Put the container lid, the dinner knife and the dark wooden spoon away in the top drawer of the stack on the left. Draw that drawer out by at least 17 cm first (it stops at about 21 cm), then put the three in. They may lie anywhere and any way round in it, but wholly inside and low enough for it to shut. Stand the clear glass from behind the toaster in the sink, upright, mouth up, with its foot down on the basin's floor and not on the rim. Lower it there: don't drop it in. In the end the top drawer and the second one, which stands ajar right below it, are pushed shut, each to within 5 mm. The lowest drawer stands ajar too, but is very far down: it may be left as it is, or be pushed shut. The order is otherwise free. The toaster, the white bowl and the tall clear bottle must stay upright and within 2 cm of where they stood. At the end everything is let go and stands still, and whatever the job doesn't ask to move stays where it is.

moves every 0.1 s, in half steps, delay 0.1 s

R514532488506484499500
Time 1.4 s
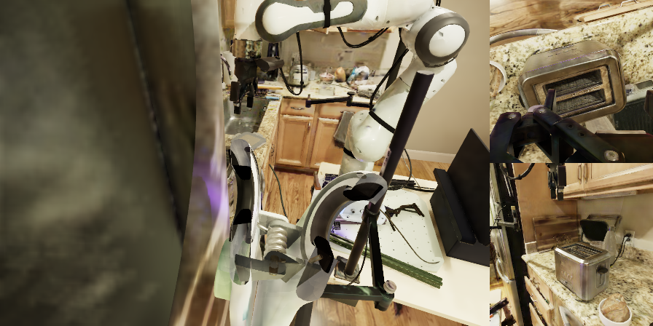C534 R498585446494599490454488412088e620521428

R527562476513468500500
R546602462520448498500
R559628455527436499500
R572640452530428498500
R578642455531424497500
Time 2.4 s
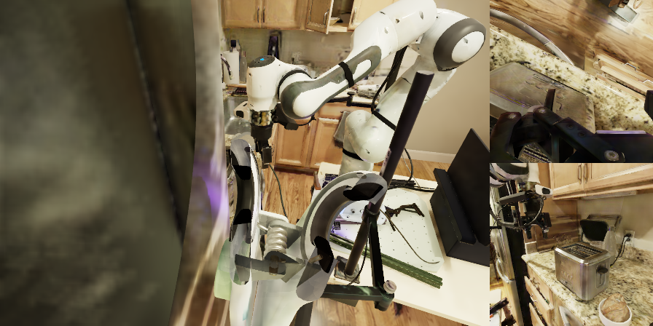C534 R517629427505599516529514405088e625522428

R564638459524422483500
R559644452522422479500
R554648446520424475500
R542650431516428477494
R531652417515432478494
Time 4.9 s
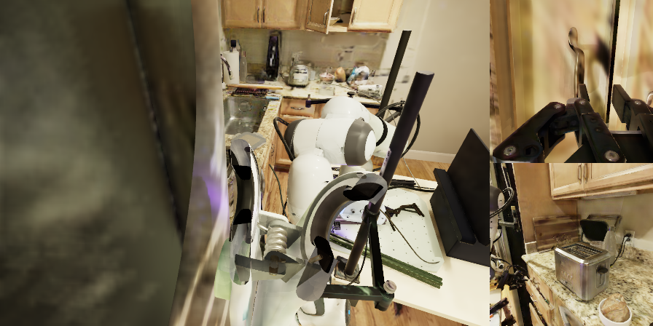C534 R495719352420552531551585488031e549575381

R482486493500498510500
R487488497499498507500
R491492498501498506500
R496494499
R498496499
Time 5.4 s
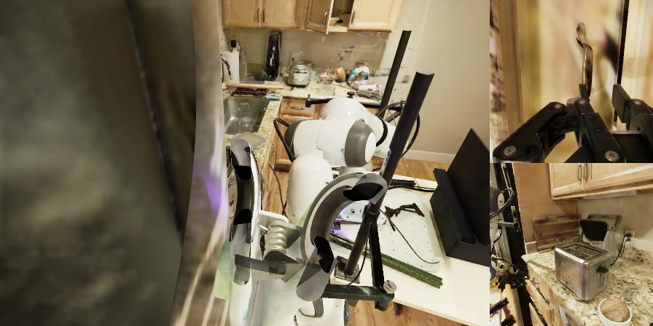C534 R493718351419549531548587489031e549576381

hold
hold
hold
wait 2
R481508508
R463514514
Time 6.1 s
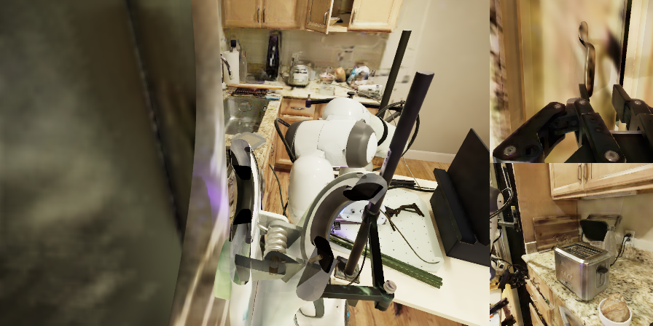C534 R493717351418548531547587489031e549576381

R447524521
R440534524
R448540520497502495500
R457540515496502492500
R477534507496502492500
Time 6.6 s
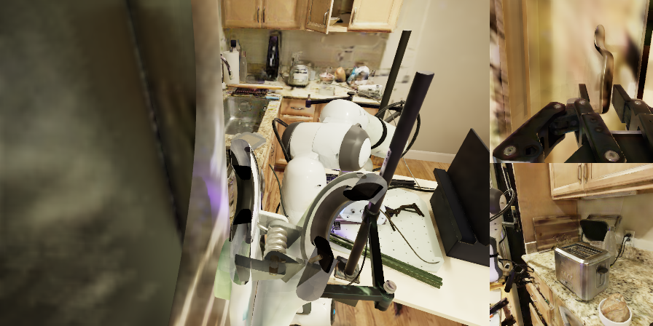C534 R483719356417546531545589489031e547579382

R490526500498500493500
R494518498498500493500
R500514497498500493500
R500512497498500493469
R501512498498500493469
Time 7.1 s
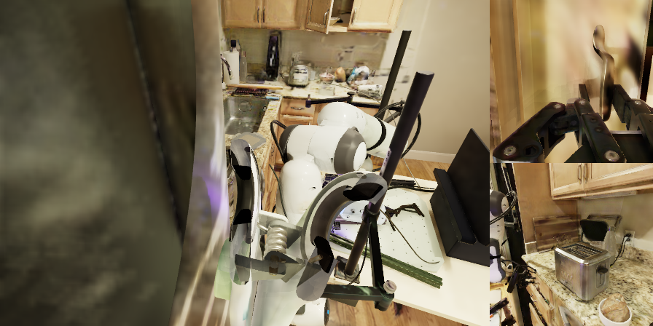C534 R481721356417546531545588489028e546581382

R500512500499500494472
R496504502500500497482
R493500502501500498486
R493500502501500498486
R493500502501500498486
R493500502
R493500502
R493500502
R493500502
R519500495500502490490
R544500489498502480490
R576500482498504468490
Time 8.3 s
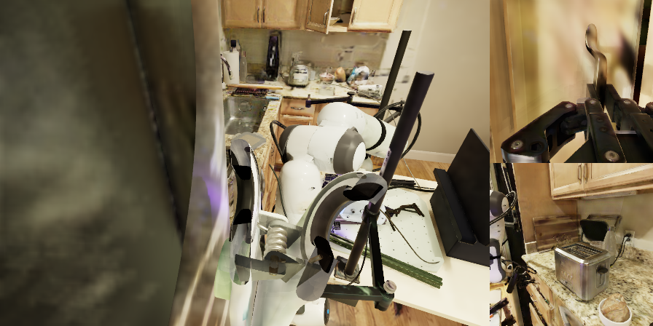C534 R482723355418549531547587488014e546580383

R610502475495506458490
R639502468495508452490
R655502463495506449490
R664502462495506449490
R664502462495506449490
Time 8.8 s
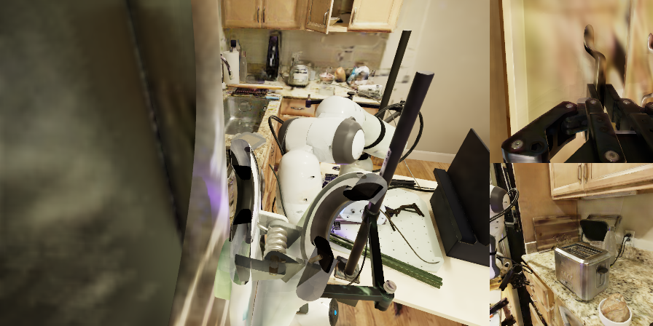C534 R497723352432564535563576485013e545575385

R660502464495506449490
R655502463496506451490
R648502465496506453490
R643502469495506455490
R628502472494504462490
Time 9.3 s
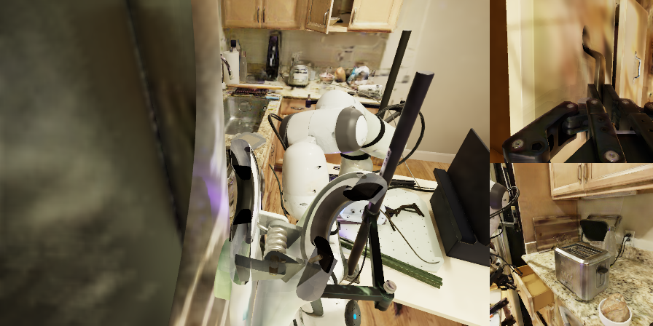C534 R519722346450578538579559481012e546571387

R615502475494502467490
R603502477493500471490
R596502480493500474490
R577502485493500479490
R560502489494500482490
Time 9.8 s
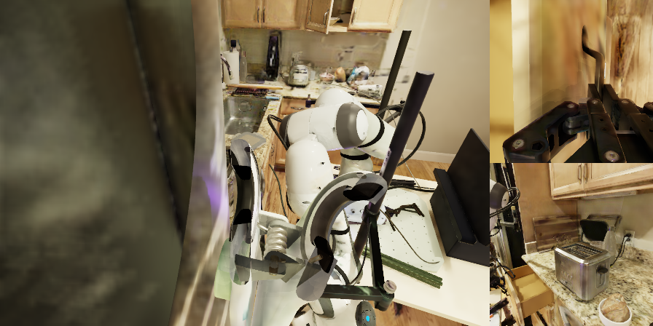C534 R531722343460584537585549480011e546570387

R538502494494500488490
R521502499496500492490
R512502502497500495490
R503502503497500497490
R503502503
R503502503
R503502503
R503502503
R503502503
R503502503
R503502503
R503502503
R503502503
R503502503
R503502503
R503502503
R503502503
R509488495498502493514
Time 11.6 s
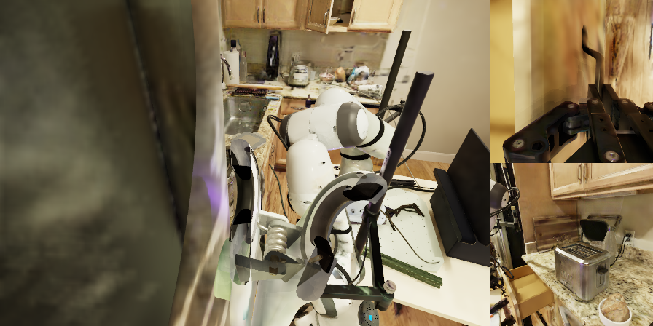C534 R533722343461584537585549480011e546569388

R517472488496502489509
R526456487492504478509
R532438495487508469500
R532424511483512461500
R537418527478514457500
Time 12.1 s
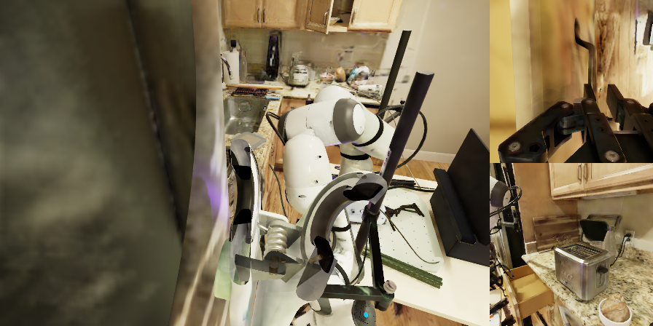C534 R535719339473591532589536473020e544566394

R531404561482526462500
R528396587485536467500
R521380614492552481500
R516370633498562493500
R509368651503564505500
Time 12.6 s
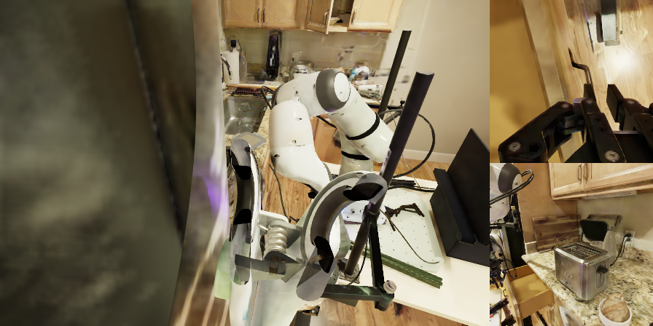C534 R536704349499597524584514447020e544552412

R506368661510566513500
R503378675512562517500
R501388681513556518500
R496400687511548519500
R495412691511542519500
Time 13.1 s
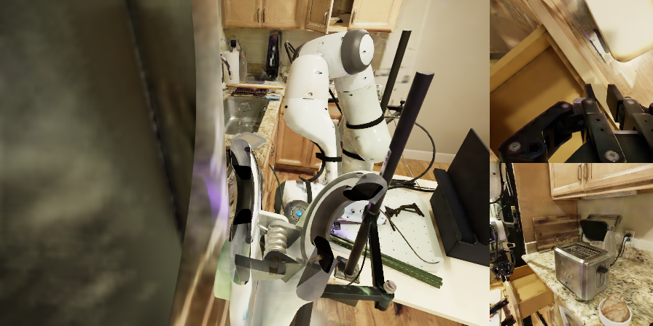C534 R533685374505596527557519420020e562532425

R490422695509532518500
R487430698509526518500
R486434696507520516500
R484438695506518515500
R484442692504516514500
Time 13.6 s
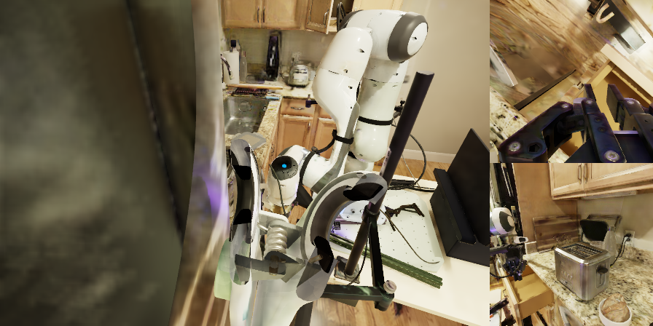C534 R528674406506596528540523411020e588521426

R483444687504516511500
R487448682504516511505
R488450675502516510505
R490452672501516508505
R489454671499516507500
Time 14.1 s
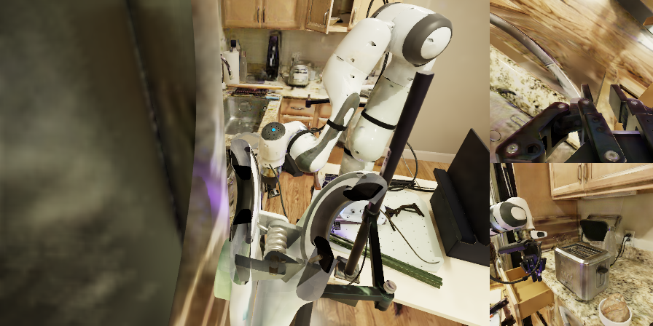C534 R522665440504596529528526408025e602519425

R489454671502516507500
R487456669502514507500
R482456665502514504500
R478456665502514504500
R475456665500514503500
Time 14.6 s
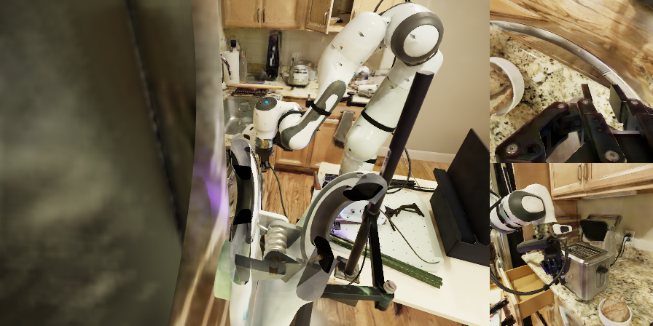C534 R519656472503596529516528405026e603519428

R474462664499516502500
R469472663496516502505
R466480663494516501505
R459494662493518499500
R451506663490520500500
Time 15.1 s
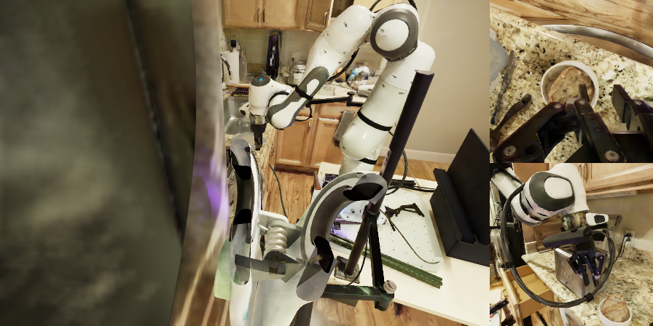C534 R513648503501596528503528404031e596520438

R441526660486522499500
R433540657482522501500
R422558648476524501500
R416572640473526501500
R406584633470526502500
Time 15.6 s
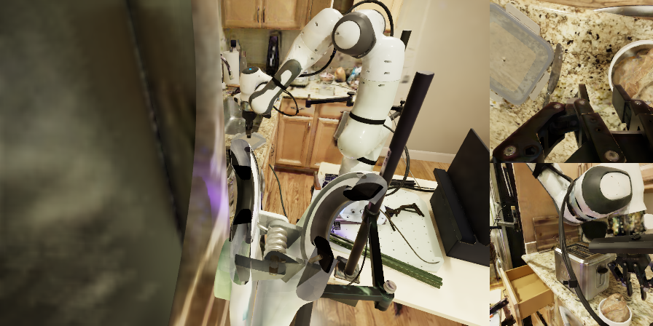C534 R503652532501598521487521403031e581526457

R400590627470526502500
R402590619470526502500
R403588612470524502500
R415574593473520501500
R424562575478516502500
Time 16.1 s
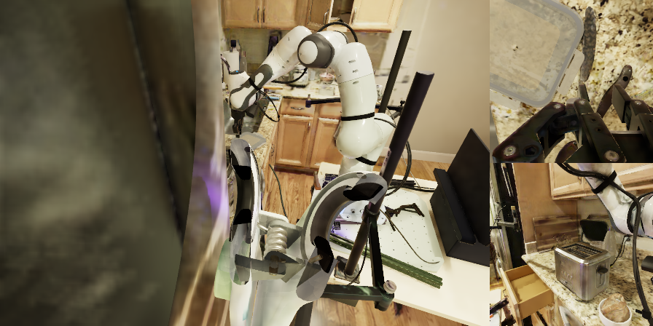C534 R489666555501600507470507405031e566542478

R445540543483510502500
R462520516486504502500
R477506497489502501500
R484496487490500500500
R488494483490500500500
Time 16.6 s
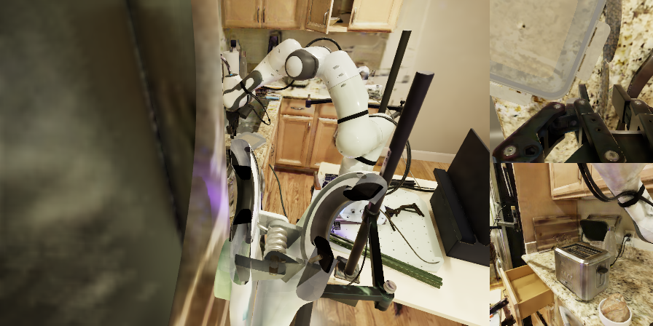C534 R484672563501600504466504406031e560553486

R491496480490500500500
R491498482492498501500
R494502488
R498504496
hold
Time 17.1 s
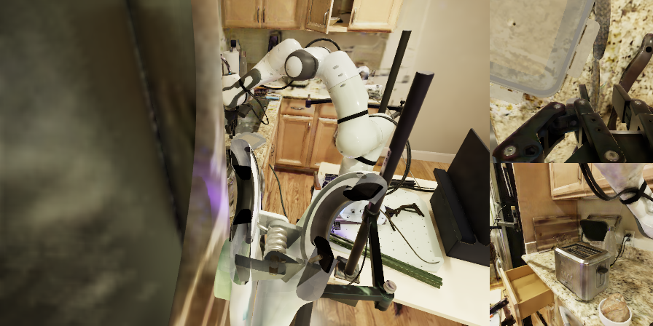C534 R482671560501600499466500406031e560553486

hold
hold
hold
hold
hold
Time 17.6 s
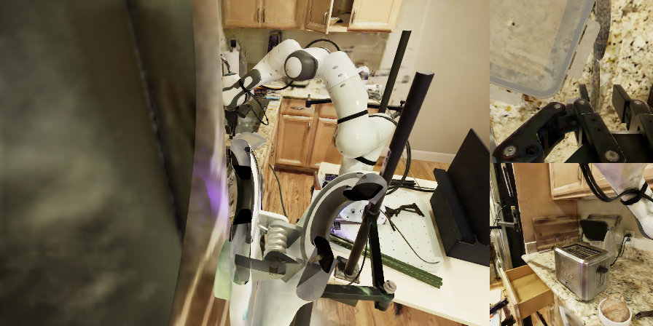C534 R482671561501600499466499406031e560554486

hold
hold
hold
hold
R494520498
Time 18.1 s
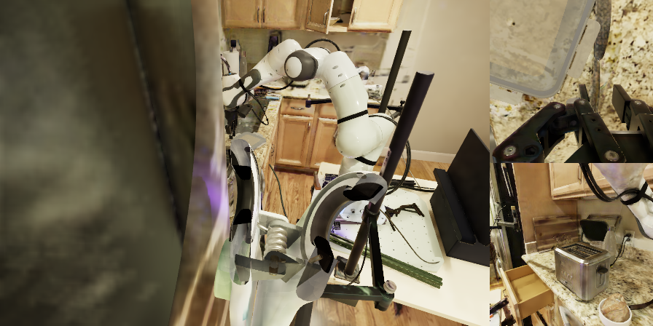C534 R482672561500600499466499406031e559555487

R486540499
R477564500
R469584503
R468584508
R468576511506500502500
R474562513506500502500
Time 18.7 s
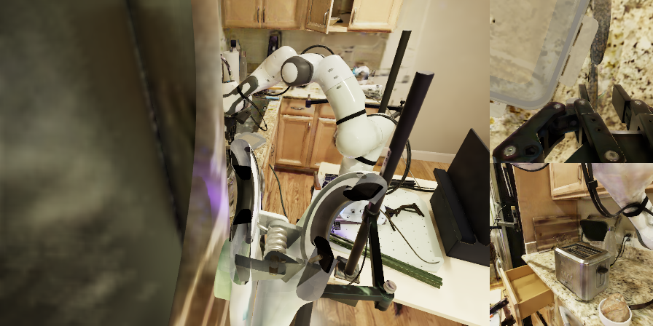C534 R480683559501600496467497406031e557560489

R482548513509502502500
R486530514509502502500
R489516514509502502500
R490506512507502501500
R492504514507502501500
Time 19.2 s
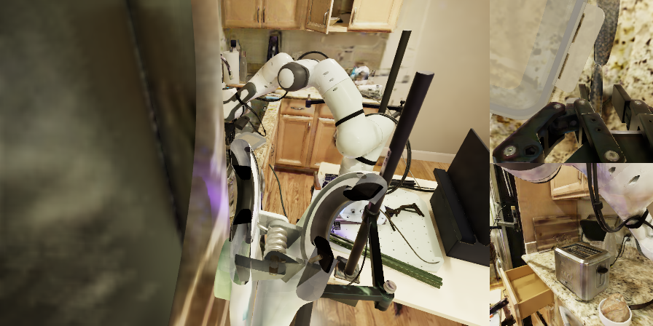C534 R479689559500600497467497406031e555565491

R493506512507502501469
R494508511507502501469
R495508509506502499472
R498506506506502499482
R499504504504500498485
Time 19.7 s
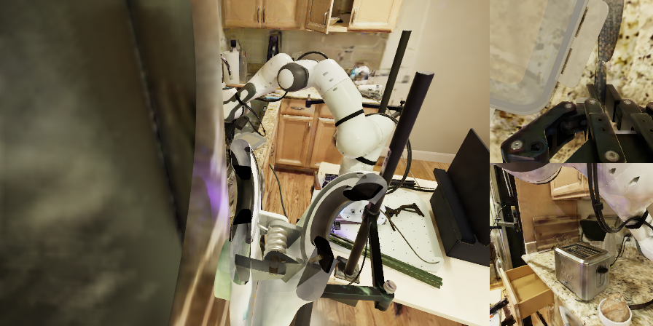C534 R478689560500600498467498406015e554565491

R500504503504500498485
R502504501501500498485
R504504501
R504504501
R504504501
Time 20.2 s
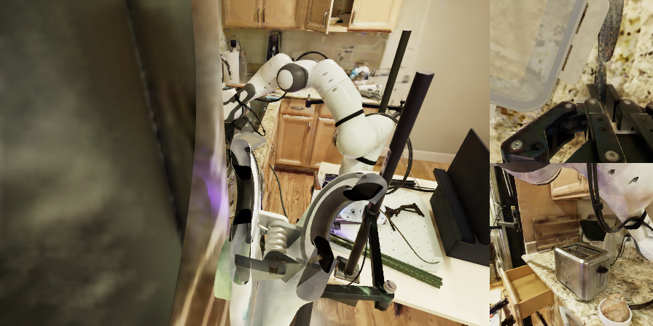C534 R477689561500600500467500406015e554565490

R504504501
R502496488
R498488478
R499468473
R498448470
R510420459
R522392451
R540372437
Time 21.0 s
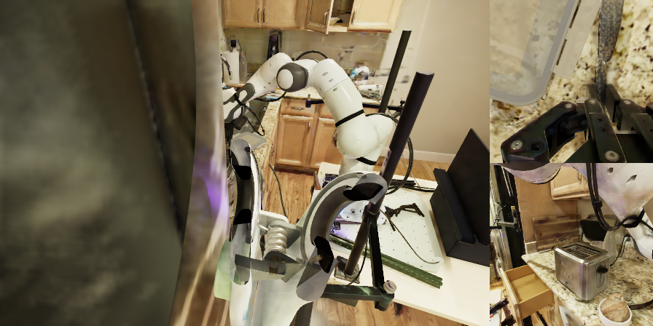C534 R476685559499600501467501406015e555562488

R555364426
R557376423
R557392423494500498490
R547424435494500498490
R537448445494500498490
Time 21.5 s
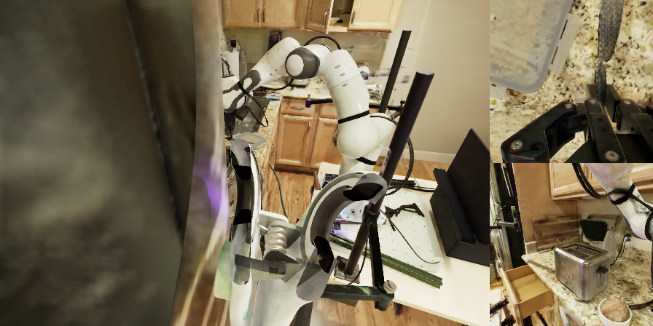C534 R480669554500600503467503406015e559550482

R529466454493500499490
R523474462493500499490
R516474467493500499490
R514472470
R511470473
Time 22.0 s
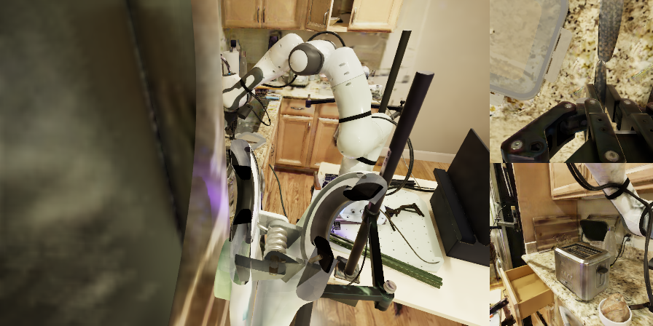C534 R483668550501600501467502406015e562546480

R508472481
R506480489
R504492495
hold
R497508503
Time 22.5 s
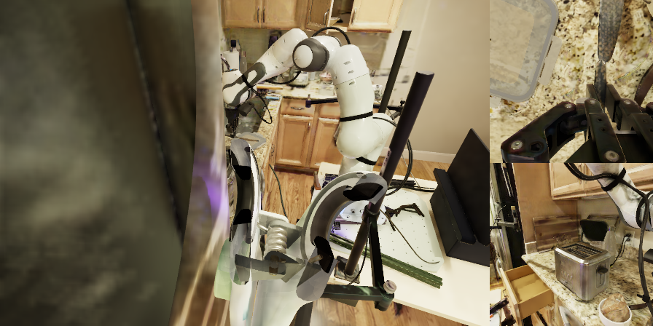C534 R484663547501600500466500406015e564543478

R496508505
R493506505
R492506507
R492506507
R492506507
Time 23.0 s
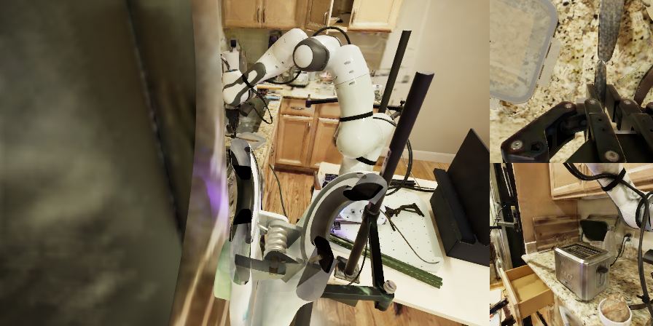C534 R485664547501600499467499406015e564543478

R492506507
R492504507
R492502507
R492500507
R493500505
R496500505
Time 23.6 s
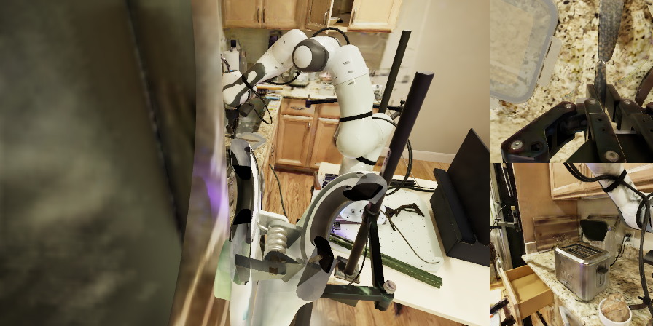C534 R484664548501600499467499406015e563543478

hold
hold
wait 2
R523490478503498500490
R547482458505494497490
R580468426507490495490
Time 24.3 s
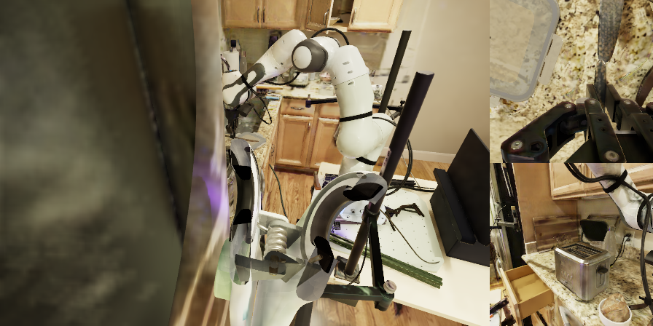C534 R484665548500600499468500405015e565542477

R611452397509488492490
R636438379512484489490
R652430368514482488490
R659430363514482488490
R661432360516482490490
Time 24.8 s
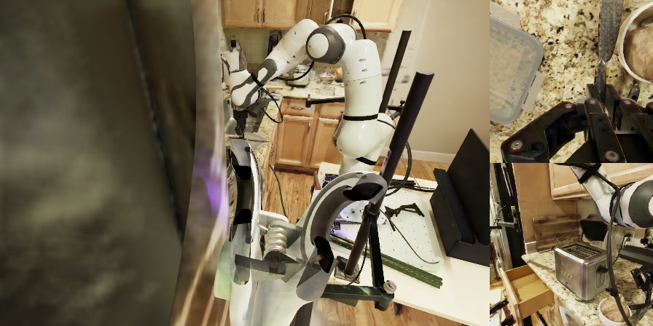C534 R501658531506600502476503403015e575530464

R658442355516478490490
R652450350515476491490
R635470342515470491490
R622486336513464493490
R596510333512456494490
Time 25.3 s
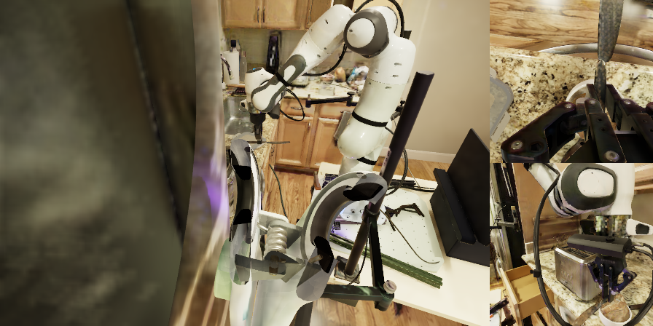C534 R522651505512599507491508401015e592520443

R577528334511452496490
R551548341510448498490
R532564349510448498490
R514574355507446498490
R505580360507446498490
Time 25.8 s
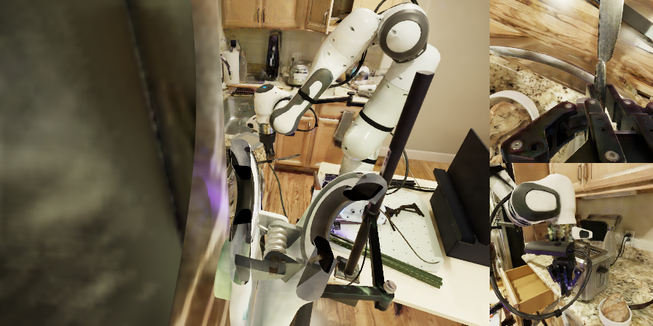C534 R528661474511598513523510403015e601519431

R497582364504446498490
R491586362501448498490
R488584359498450499490
R486582355496450499490
R485574352492452501490
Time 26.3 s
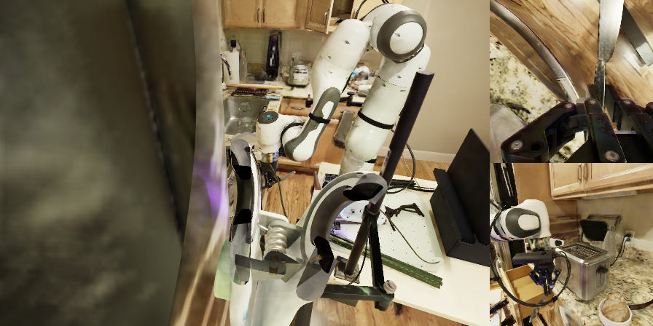C534 R525674448506598518556511418015e592520432

R482568350489452501490
R478560349487452503490
R476554348486454504490
R476548345484454507490
R479544344482454509490
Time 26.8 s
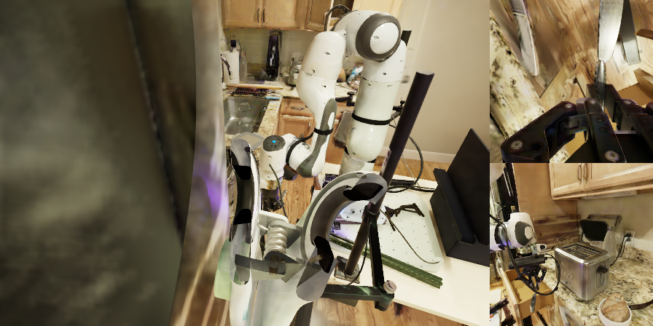C534 R521684420498599512580509441015e577524436

R480540343482454509490
R482538347484454510490
R481536348484454513490
R479536350486454514490
R479536350486454514490
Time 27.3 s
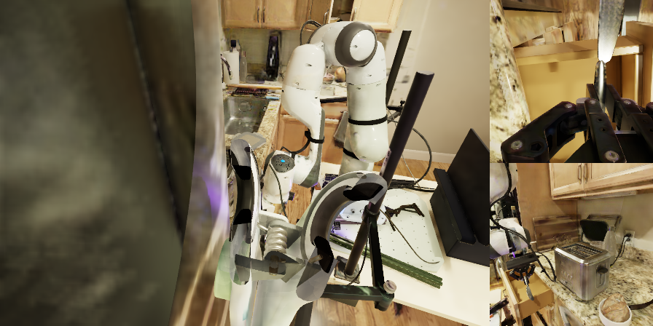C534 R517689391488599500594512468015e562531434

R478536349487454516490
R475540352489458517490
R476542355489460517490
R473556381491476511490
R468566405494492508490
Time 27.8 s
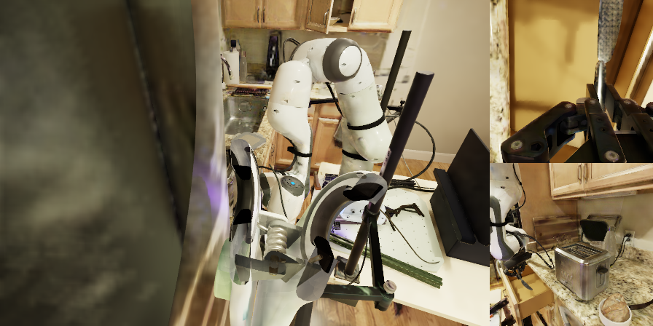C534 R514694363479597488598520494015e550540426

R461586443500518500490
R458600469502536494490
R458608497504552488490
R462612516507564485490
R465612528508572486490
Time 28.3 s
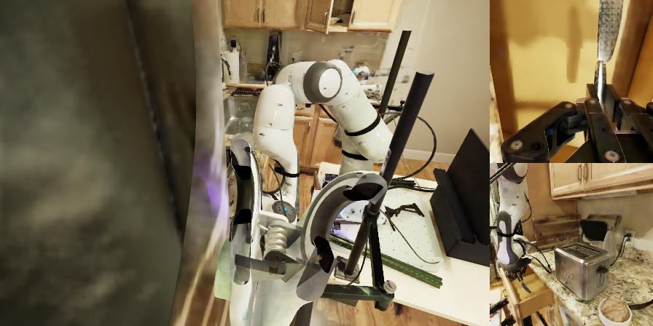C534 R506709357481598493595516474015e539554421

R466610532510576488490
R472602529510568490490
R476596524511558493490
R485582516508540496490
R491572508506524499490
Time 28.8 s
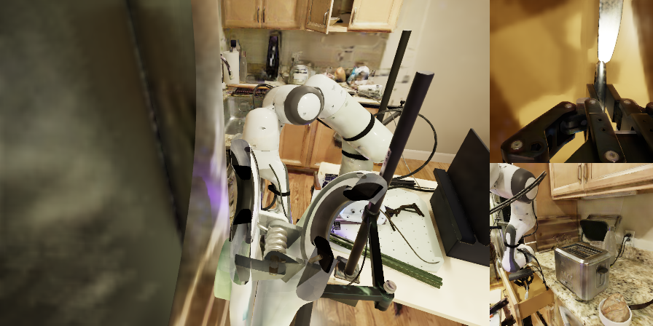C534 R501727363489599503579511440015e531568420

R497548503504514501490
R499526502506508502490
R499510502505504504490
R499500504505502504490
R499498507505502504490
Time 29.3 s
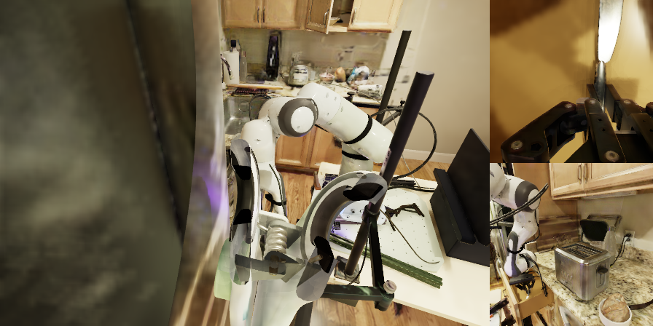C534 R500733362490599504577510437015e529575418

R501498508505502504490
R501498508505502504490
R502498507
R501496506
R499494504
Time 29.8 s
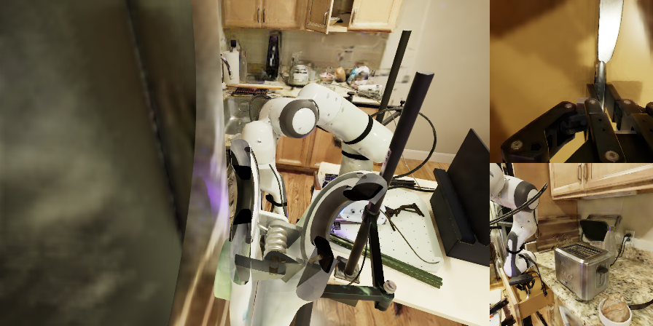C534 R501734362489599506576512436015e529575417

R496492505
R496492505
R499494504
R503494503
R506496502
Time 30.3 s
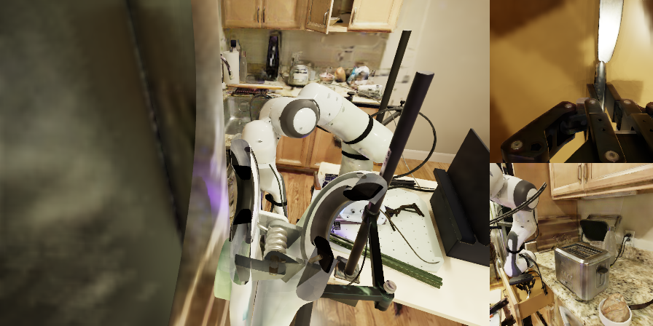C534 R499733363488599506576513436015e529574417

R506498502
R507498501
R506498502
R504498501
hold
hold
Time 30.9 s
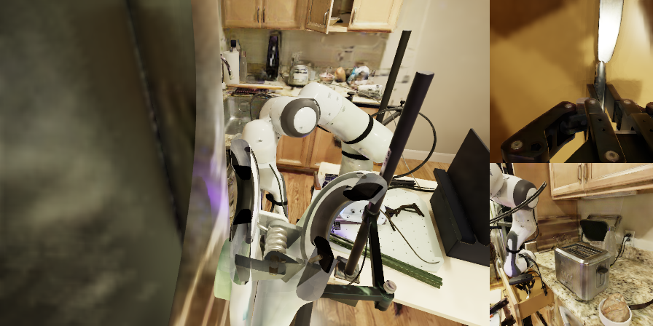C534 R500733363488599506576513436015e529574417

hold
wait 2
R500502500500500500514
R500502500500500500506
R500502500500500500506
hold
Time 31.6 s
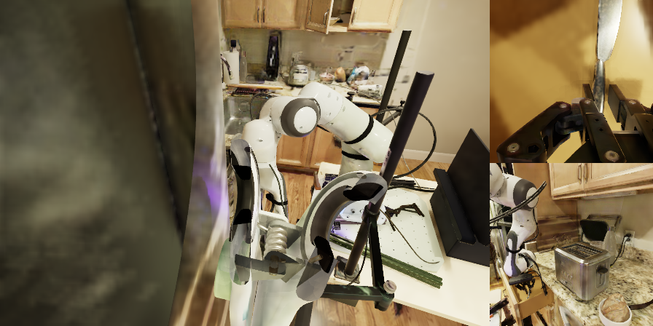C534 R500733363488599506576513436021e529573417

hold
hold
hold
hold
hold
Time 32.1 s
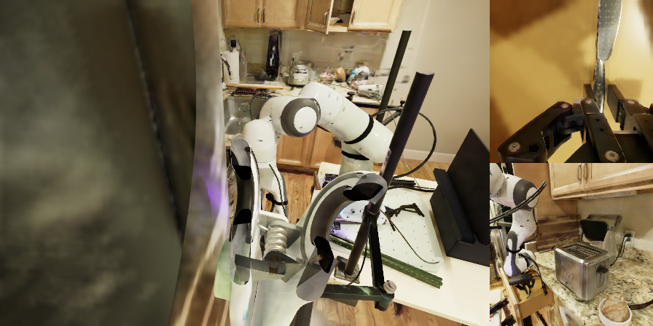C534 R500733363488599506576513436021e530573417

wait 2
R502482501
R503460503501502498500
R516440518501508498500
R529424534503514497500
R554416564502526494500
R575412586503536493500
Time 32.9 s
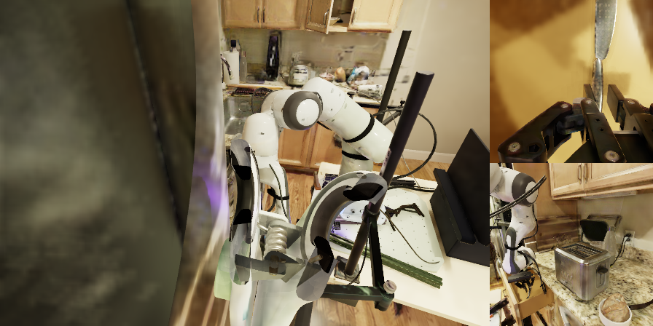C534 R502726366489599506572513432021e532566420

R591408607506544492500
R600404619506548492500
R595400628505552494500
R587396631504556495500
R569396638504558495500
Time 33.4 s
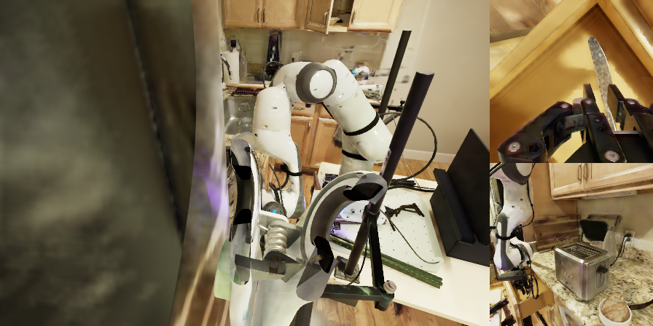C534 R518712388496599514550514415021e542549428

R554398644505558497500
R537402645506558499500
R526406647504556501500
R519408646506554502500
R513410647506554502500
